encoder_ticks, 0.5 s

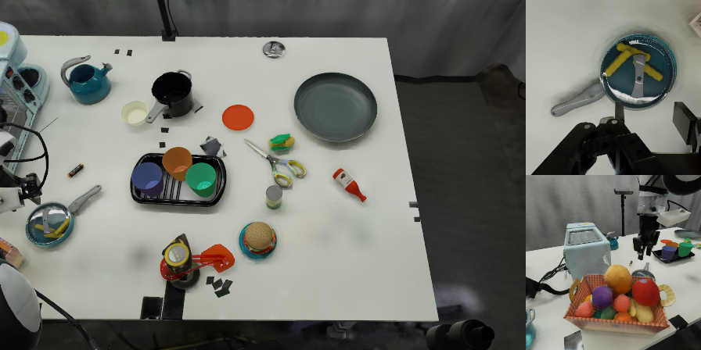R joints 7 31 9 -103 -8 135 21, 631 168 142, 0 0 -100, 0 100 0, 50. Camera 135 -248 974, 43 -14 -89, -31 -95 0
2123,2398,2150,871,1961,3586,2282,50

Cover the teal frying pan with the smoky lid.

2124,2402,2150,874,1959,3585,2282,50
